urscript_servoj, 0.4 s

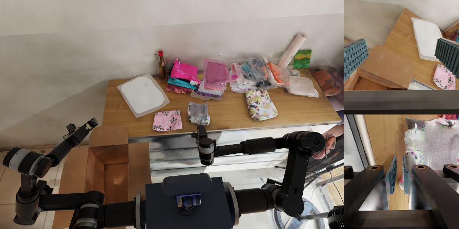R joints 24 68 -114 62 97 6, 443 -145 343, 79 -10 -60, 60 -7 80, 9. L joints -71 7 -113 79 -107 119, 380 419 583, 77 -1 -63, 31 -87 38, 84. Camera -86 49 1345, 54 -3 -84, -9 -100 -2
servoj([0.4254, 1.1906, -1.9883, 1.0796, 1.6846, 0.1058]) # right
rq_move(228) # right
servoj([-1.2370, 0.1148, -1.9743, 1.3859, -1.8727, 2.0787]) # left
rq_move(0) # left

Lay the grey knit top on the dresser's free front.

servoj([0.4201, 1.2001, -1.9934, 1.0697, 1.6937, 0.1200]) # right
rq_move(153) # right
